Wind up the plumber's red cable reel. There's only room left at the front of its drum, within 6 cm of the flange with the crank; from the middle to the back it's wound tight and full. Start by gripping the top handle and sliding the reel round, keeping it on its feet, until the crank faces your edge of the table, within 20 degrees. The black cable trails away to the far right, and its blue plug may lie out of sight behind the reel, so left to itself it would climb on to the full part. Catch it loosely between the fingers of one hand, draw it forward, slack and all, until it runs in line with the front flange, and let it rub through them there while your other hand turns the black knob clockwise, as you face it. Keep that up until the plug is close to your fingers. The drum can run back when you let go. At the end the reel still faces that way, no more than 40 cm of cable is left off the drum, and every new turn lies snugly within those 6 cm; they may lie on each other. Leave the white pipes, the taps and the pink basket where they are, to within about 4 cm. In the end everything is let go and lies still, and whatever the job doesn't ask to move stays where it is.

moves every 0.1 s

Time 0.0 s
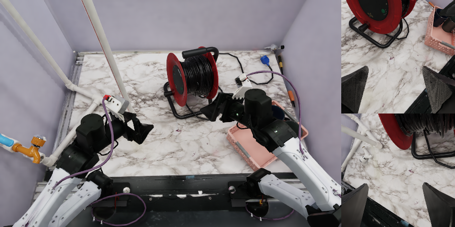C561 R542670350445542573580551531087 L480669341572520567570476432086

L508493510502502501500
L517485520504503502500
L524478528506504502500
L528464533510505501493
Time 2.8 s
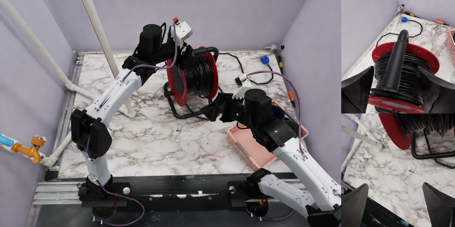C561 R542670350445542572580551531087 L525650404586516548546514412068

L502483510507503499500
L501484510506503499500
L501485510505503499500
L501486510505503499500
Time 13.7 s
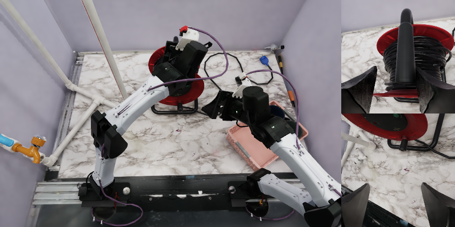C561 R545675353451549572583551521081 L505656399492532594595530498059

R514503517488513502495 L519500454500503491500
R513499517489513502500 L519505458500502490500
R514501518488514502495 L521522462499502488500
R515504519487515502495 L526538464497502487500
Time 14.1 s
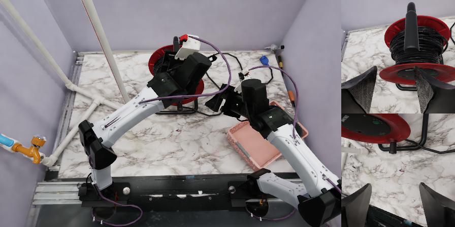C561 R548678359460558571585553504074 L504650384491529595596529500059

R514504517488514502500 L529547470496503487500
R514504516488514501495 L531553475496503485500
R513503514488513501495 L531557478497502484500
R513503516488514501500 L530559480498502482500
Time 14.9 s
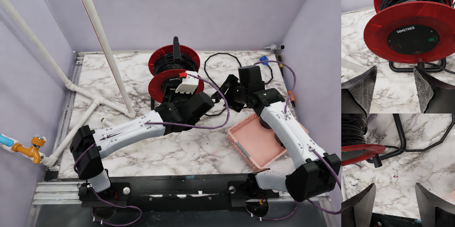C561 R555685369477576561581549469063 L505674370490530595596527501059

R512508513487515501500 L530562493500503480500
R511509512487515501500 L528565493499503480500
R511510512487515500500 L528563494499503480500
R511510511487515500500 L528563494499503480500
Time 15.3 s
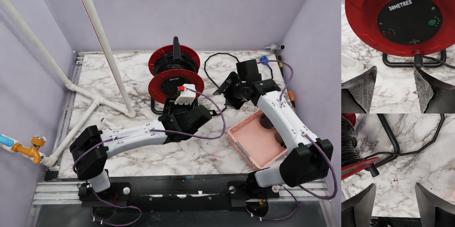C561 R558689374484583553576544453063 L505687368491530595597523502059

R511510510487515500500 L528566493499503481500
R509505506491512500500 L527555495498504483500
R508506506490512500495 L527560495497504484500
R508507506489512499495 L526565494497504485500
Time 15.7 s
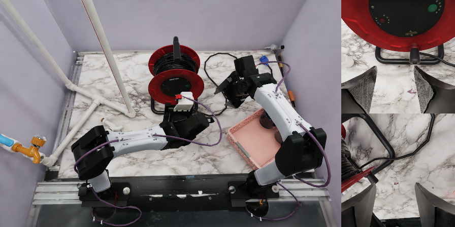C561 R560693377489589545570539441060 L506696366492528596598517503059

R509510509488514499500 L524575492496503486500
R510517510484517499500 L523566492496504488500
R511521509481519499500 L522550494496504488500
R509514506486515499500 L520534496497504487500
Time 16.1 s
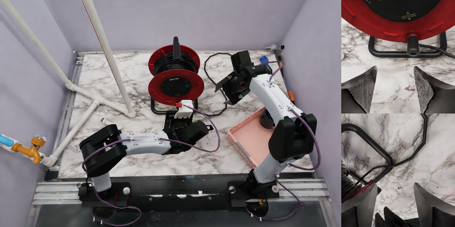C561 R561699382495594534561530427058 L507706365493528596599516503058

R509513504486515499500 L520529496497504487500
R509511501487514499500 L518530495496504489500
R509509504487514499500 L516532494495504490500
R508508502489511499500 L515530495495504492500
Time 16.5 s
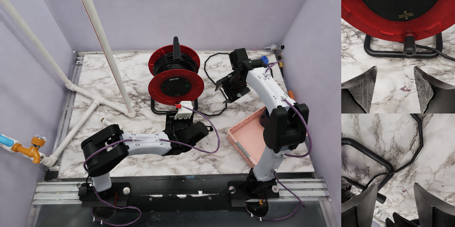C561 R562703385497597524552521418058 L508709365494528596599512503058

R507508498490510498500 L514524496495504493500
R506505497491509498500 L512513498496503493500
R506503499492508498500 L509503499498503494500
R506505500491508498500 L506499499499502496500
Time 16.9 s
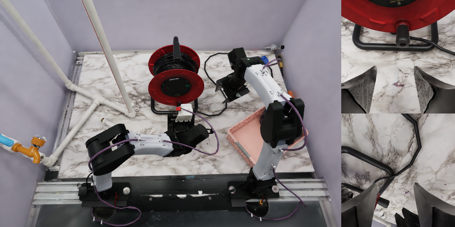C561 R563705387499598517547516413058 L511714364498531595600506500058

R507506499491508498500 L502499500
R507506498490508498500
R506504496492507498500 L498498500
R505501495494505499500 L498498500
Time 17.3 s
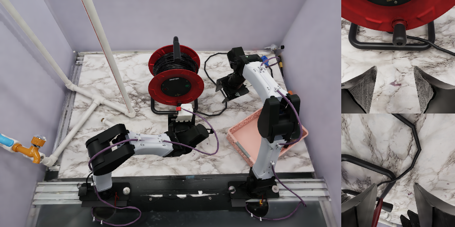C561 R564708388500599512542511410058 L512714364500532595600504499058

R505498494495504499500 L498498500
R504497494496503499500 L498498500
R504497495496502499500 L498498500
R503498495497502499500 L498498500
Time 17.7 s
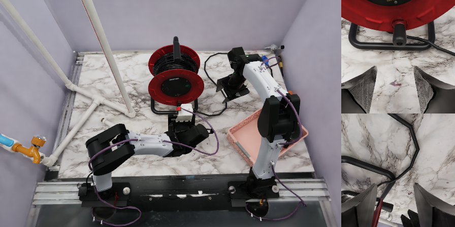C561 R564708388500599510541509409058 L512714364500532595600504499058

R503498495497502499500 L498498500
R502499496 L498498500
R502499498 L498498500
L498498500
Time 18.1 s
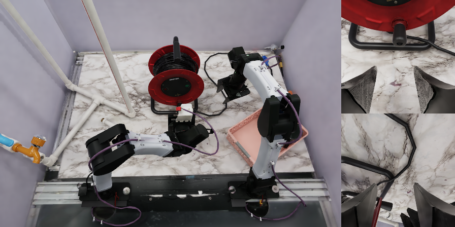C561 R564707387501600508539507408058 L512714364500532595600505499058

L498498500
L498498500
L498498500
L498498500
